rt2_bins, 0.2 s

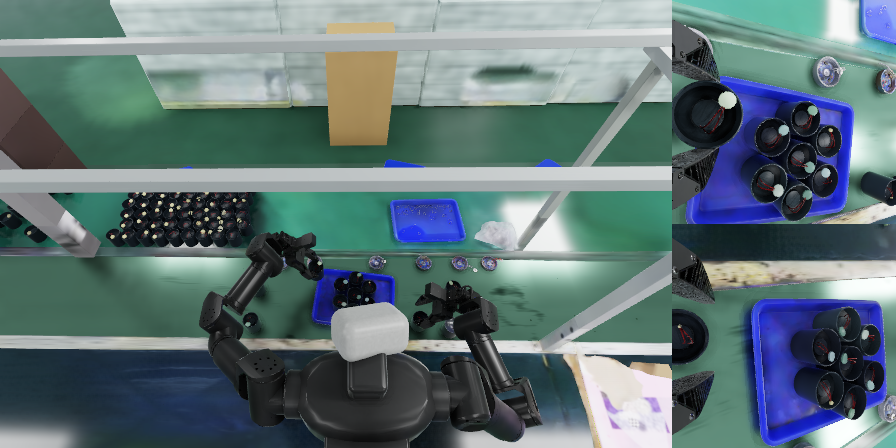R 353 -221 103, 12 55 -83, 98 -20 1, 67. L 525 164 139, 0 -55 -84, -100 -1 0, 62. Camera -143 42 1420, 57 3 -82, 2 -100 -3

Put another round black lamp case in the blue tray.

0 125 118 127 128 129 133 70 131 101 126 126 128 114 198
